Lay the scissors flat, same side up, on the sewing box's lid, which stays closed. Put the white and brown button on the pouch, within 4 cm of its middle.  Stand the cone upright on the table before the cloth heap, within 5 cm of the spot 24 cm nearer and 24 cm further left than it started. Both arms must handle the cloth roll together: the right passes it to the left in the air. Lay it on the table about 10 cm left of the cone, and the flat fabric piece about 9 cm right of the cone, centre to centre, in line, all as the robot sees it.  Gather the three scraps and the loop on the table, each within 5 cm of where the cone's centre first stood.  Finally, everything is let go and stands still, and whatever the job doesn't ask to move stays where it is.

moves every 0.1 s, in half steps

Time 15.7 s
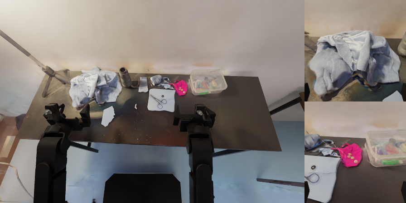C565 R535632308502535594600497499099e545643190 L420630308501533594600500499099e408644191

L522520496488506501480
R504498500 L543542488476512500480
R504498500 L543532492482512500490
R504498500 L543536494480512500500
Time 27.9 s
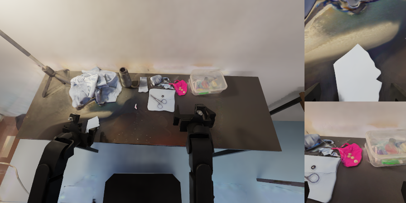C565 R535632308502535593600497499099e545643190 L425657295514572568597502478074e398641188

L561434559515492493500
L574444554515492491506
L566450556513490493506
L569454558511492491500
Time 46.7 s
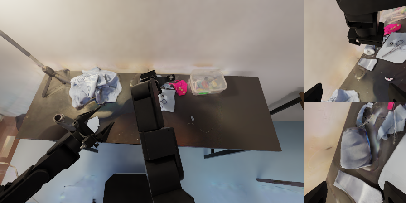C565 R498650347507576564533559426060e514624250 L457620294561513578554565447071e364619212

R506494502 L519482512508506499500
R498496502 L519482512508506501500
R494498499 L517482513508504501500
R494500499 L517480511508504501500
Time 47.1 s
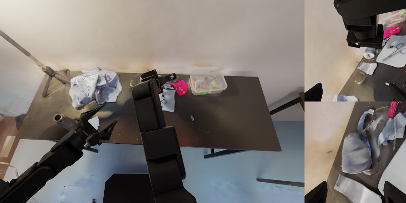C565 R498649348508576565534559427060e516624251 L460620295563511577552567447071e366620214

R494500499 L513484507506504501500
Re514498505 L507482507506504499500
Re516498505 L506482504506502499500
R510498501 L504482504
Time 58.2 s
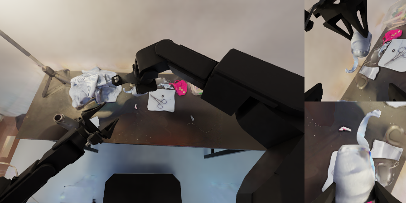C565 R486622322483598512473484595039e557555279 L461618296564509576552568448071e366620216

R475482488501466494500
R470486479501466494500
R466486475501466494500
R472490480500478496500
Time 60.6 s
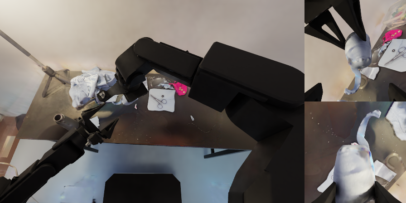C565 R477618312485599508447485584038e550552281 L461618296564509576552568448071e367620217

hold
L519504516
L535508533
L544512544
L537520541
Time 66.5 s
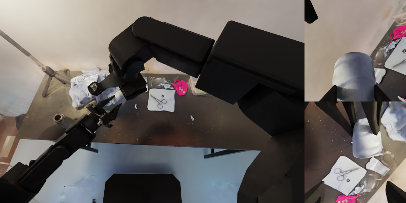C565 R477603310484598507446485583065e552542280 L464621310559513580556564447034e374623224

R517484507 L451498484494492496500
R518496505 L441498481489490493500
R518500505 L423500480486486495500
R518498505 L445498485494490498500
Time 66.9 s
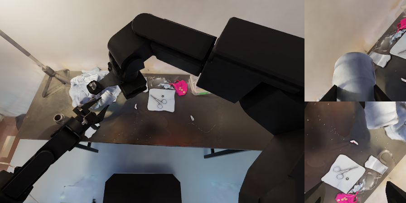C565 R477602310484598508446485583065e552541279 L452621308553517583563557448034e367620218

R518498505 L453496484494492496500
R514496505 L443500481489490493500
R506496504 L421500481488486495500
L447500486494492498500
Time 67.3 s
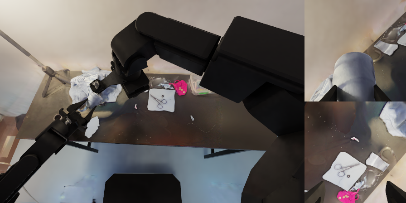C565 R479602310485598508447485583065e553540279 L440620306547520586570551450034e362617211

L453498484494492496500
L443500481489488491500e478488456
L423500480488486495500e470478447
L449498484494490498500
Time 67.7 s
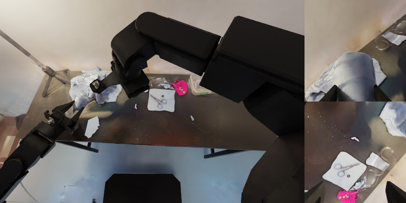C565 R479602310485598508447485583065e553540279 L428620305541524588576544453034e357614204

L453498484494490498500
L445500481491490491500
L423500482489486493500
L447500488494490498500
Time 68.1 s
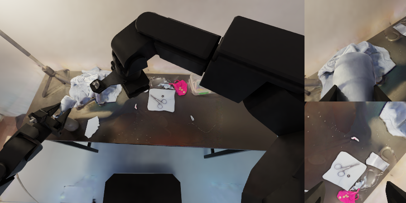C565 R479602310485598508447485583065e553540279 L416620303534528590583537457034e352609198

L455498486494492498500
L445500481491488493500
L423498482490484495500
L451498486494492496500
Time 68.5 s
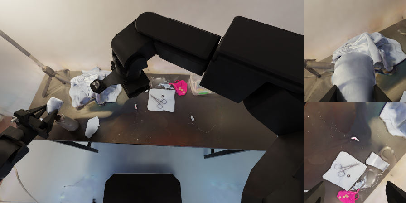C565 R479602310485598508447485583065e553540279 L405620301528531591588530463034e349604192

L453500486494492496500
L439504483491486491500
L421504483488484495500
L449502488492490497500
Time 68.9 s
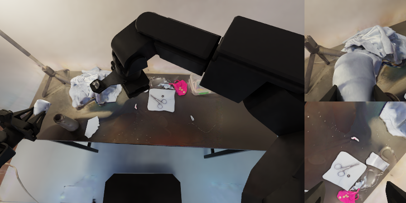C565 R479602310485598508447485583065e553540279 L394619299523534591592522469034e346599187

L449518492494486498500e498494474
L441538487489482491500
L433548486485478487500
L453562490487480489500
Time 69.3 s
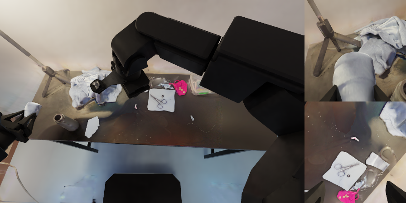C565 R479602310485598508447485583065e553540279 L384623297514538591596516478034e345598183

L470576494489480489500
L481592490487480485500
L491570491491488491500
L491568491491488493500e529540490
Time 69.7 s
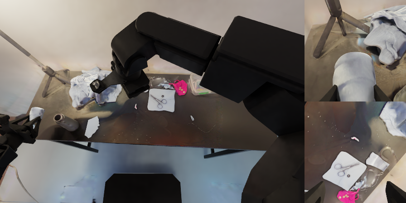C565 R479602310485598508447485583065e553540279 L380635297507542591599508488034e350605182

L489574493493484491500e535546491
L491586493491482487500
L493566493491488493500
L494550498494492496500
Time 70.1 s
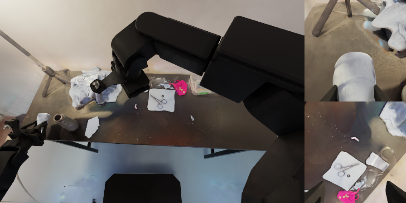C565 R479602310485598508447485583065e553540279 L378647296501546589600502497034e355611181

L496542502498494496500
L500544500498496496500
L500538498496496498500
L500530500
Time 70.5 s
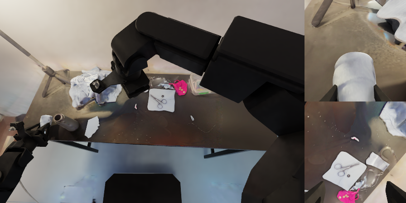C565 R479602310485598508447485583065e553540279 L377654295500547588600500500034e357614181

L504524502
L502522502
L504524500
L504522500
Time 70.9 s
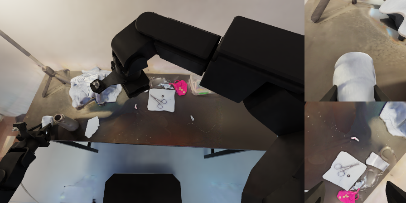C565 R479602310485598508447485583065e553540279 L377657296499547588600500501034e358615181

L504522500
L504518502
L504512502
L504506502
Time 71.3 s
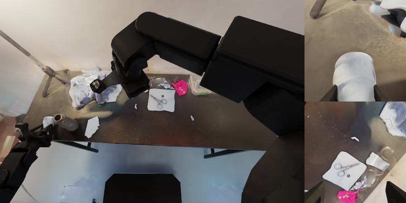C565 R479602310485598508447485583065e553540279 L377659296499547588600500501034e358615181

L506506501
L506506501
L506506501
L504506500
hold
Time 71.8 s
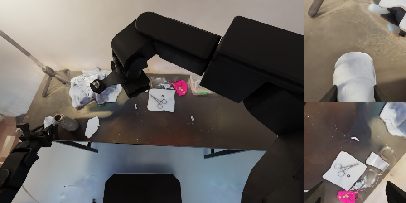C565 R479602310485598508447485583065e553540279 L377659296499547588600500501034e359616181

hold
hold
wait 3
R508520505501514506495 L500500500500500500522
R513542511501528514495 L500500500500500500522
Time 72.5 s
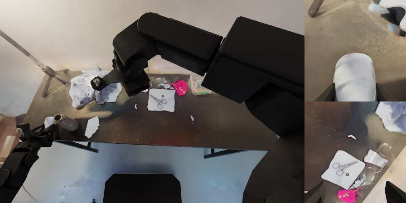C565 R480603313483598512454482587062e555542278 L377659296499547588600500501048e358616181

R522562502498530520491 L501476490500500500514
R514564495496530520491 L500452478
R509554493496528522491 L504428472
R506548499500528522491 L501424466
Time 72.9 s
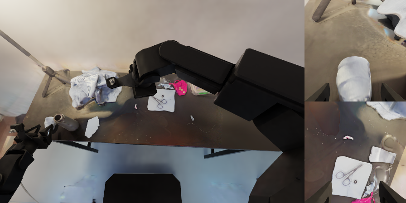C565 R485615316474595517480477595048e565554275 L377652293499548588600500502055e357613178

R510550499498528522491 L509424461
R510550497496524520491 L520426456
R504534494497516514491 L523446464
R502528496497514514491e519546484 L525448464500504500500
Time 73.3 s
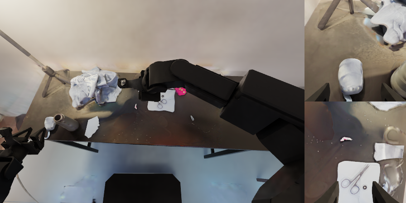C565 R488623317467592522499477597033e571563271 L379642286498548588600500502055e355609172

R502528502498518518491 L526444454
R506536499496520518494 L530442454498506502500
R510542497497520516500 L532444451498506502500
R506540501496522520500 L527444444e498472454
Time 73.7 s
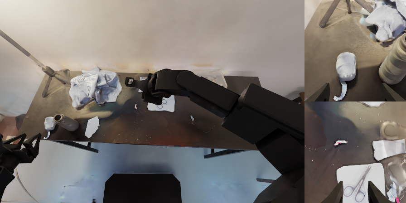C565 R490630319460588527518479596026e575571268 L383634278498550587600500502055e354605167

R504532496497516516500 L526456450e502478456
R510540499495520518500 L516472473
R511542507496528524500 L509488489
R518556505494530526500 L505494490
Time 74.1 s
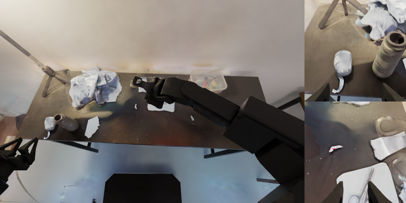C565 R492637321452582533536485592026e578579263 L385630274499549587600501501055e354603163

R520562504492528523500 L505496490
R521558510490530525500 L505496490
R521554514490530527500 L505496490
R525556514492524519500 L504496494
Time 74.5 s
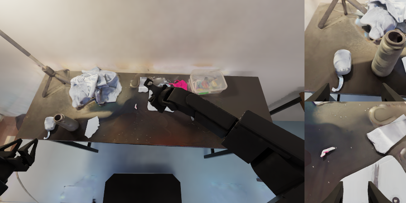C565 R495648323445574538554497584026e579588258 L386629273499550587600500500055e354602162

R523554512493518513500e498546476 L502498498
R519542512495514512500e496540480
R507528509497510510500
R498522504498504506500
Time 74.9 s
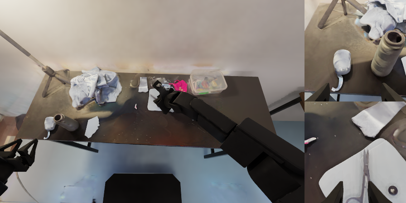C565 R501655326445572542562502578026e580593255 L386629273499550587600500500055e354602162

R492518505
R490518505
R486520501
R486520499
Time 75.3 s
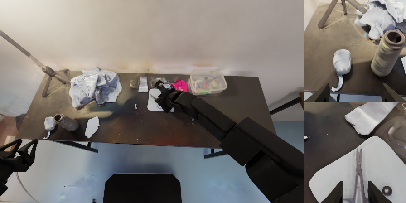C565 R502657327444572542563503578026e579594255 L386629273499550587600500500055e354602162

R486520499
R488522499498500504500
R484516497
R483514493
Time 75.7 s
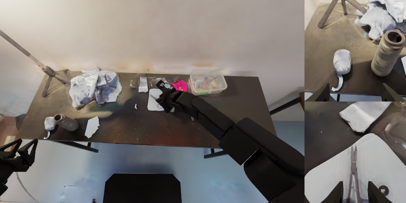C565 R503659329444571543563503577026e578594256 L386629273499550587600500500055e354602162

R479508490 Le506506495
R479508490 Le506506495
R479508490
R479508490
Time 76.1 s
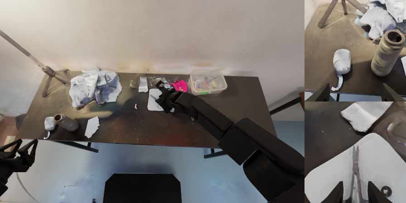C565 R502660328444571542563504578026e578595256 L386629273499550587600500501055e355603161

R483504493
R492500499
R498496502
hold
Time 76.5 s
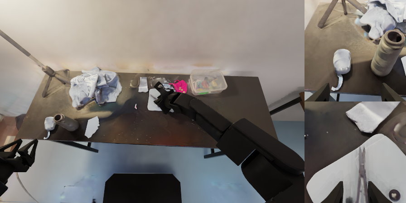C565 R501660327443571541563505578026e577596256 L386629273499550587600500501055e355603161

hold
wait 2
R498504502
R499514506
R501516506
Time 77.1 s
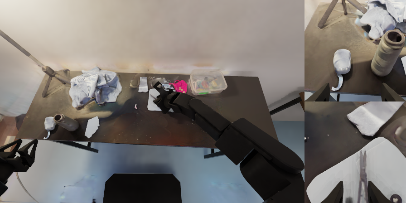C565 R500661328442570542562505578026e576596256 L386629273499550587600500501055e355603161

R507522507
R510526505
R508526503
R506522499
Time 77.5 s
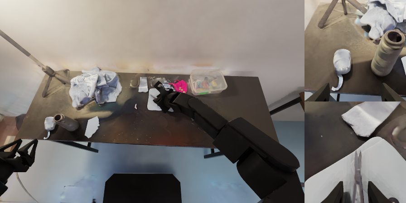C565 R500662330442569543562505578026e575597257 L386629273499550587600500501055e355603161

R508518497
R508518495
R508518495
R508518495
R508518495
R508516495
R508514495
R508514495
R508512495
R508512495
R508510495
R508510495
R508510495
R509510493498500496495
R508510495498502496495
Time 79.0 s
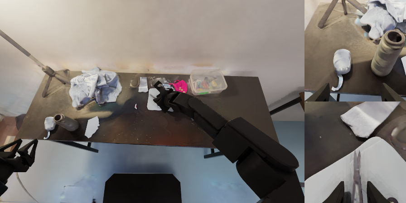C565 R500662330442569543563504578023e575597257 L386629273499550587600500501055e355603161

R507510493496500498490
R505508490496498498490
R507508493498500498491
R506508495498500498493
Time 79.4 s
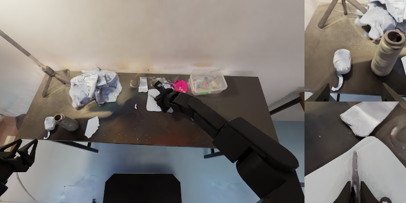C565 R500662330443570543563504578009e575597257 L386629273499550587600500501055e355603161

R507508493498500498495
R506508495498500498495
R506508495498500498495
R504508494498500500495
R503492490498500500505
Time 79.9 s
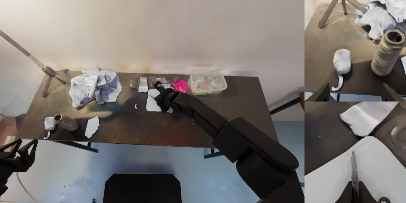C565 R500662330443570543563505577007e575597257 L386629273499550587600500501055e355603161

R503474488
R507452491
R508432499
R503440510506500502500
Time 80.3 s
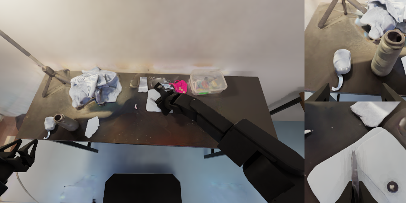C565 R501660325444574538562507578007e578595255 L386629273499550587600500501055e355603161

R498454518508500505500
R498462524508502505500
R500466522508502505500
R500466522508502505500
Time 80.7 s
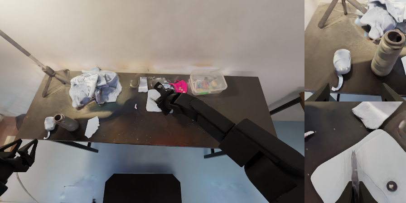C565 R501658325444573539562506578007e579594255 L386629273499550587600500501055e355603161

R500466522508502503500
R500472518506502502500
R501482510
R504494504
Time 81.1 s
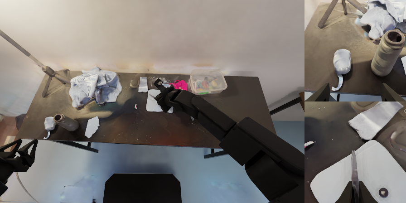C565 R501655327443571541562505578007e579594255 L386629273499550587600500501055e355603161

R504498500
hold
hold
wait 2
R510480505500516500500
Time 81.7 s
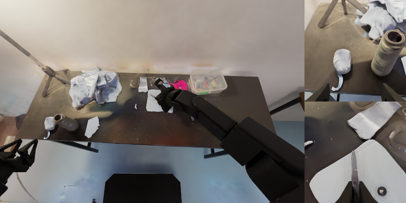C565 R502654328445572543565504576007e580593255 L386629273499550587600500501055e355603161

R521458510500530500500
R522450504502532504500
R520464496500532504500
R523480494498530502500
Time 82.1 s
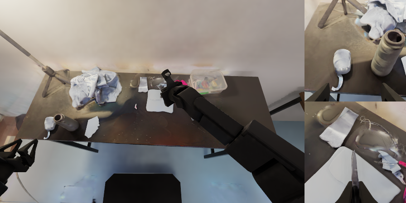C565 R509644332458571557583504556007e583593252 L386629273499550587600500501055e355603161

R528484498500530502500
R540490507500532502500
R546500508498534502500
R549508510498534500500e497526486
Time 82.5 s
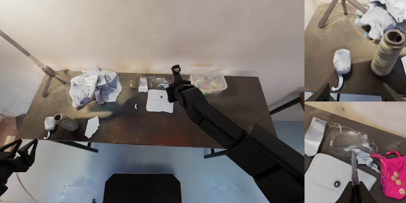C565 R519641335474570567594504533007e584595250 L386629273499550587600500501055e355603161

R549510510498532500500e493528487
R543512512498534502500
R539510515500534502500
R533512517500532502500
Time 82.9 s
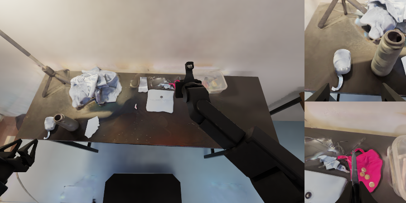C565 R532640339493569572600504507007e584598248 L386629273499550587600500501055e355603161

R539516515498534502500
R543518516496534502500
R543516518498534502500
R543514518498536500500
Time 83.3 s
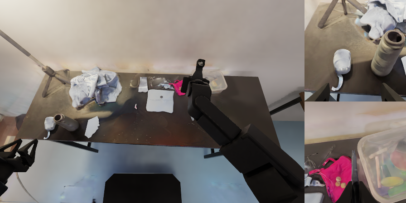C565 R543641342512570571598504480007e581599250 L386629273499550587600500501055e355603161

R543512520498536500500
R540508523500534502500
R544502528500536500500
R546502526500536500500
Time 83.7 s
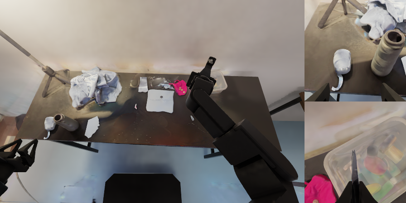C565 R555641346530569565589504455007e576601253 L386629273499550587600500501055e355603161

R544504526500536500500e458510527
R546506524500536502500
R540514521498534504500
R523512514498522502500
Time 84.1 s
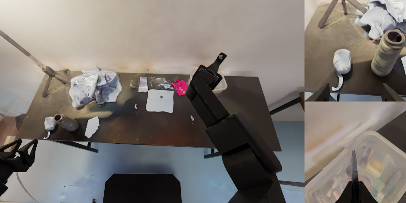C565 R565640350545568557576504435007e570601257 L386629273499550587600500501055e355603161

R513520511498516502500
R509532507498514502500
R505536506496514502500
R500526504496508502500
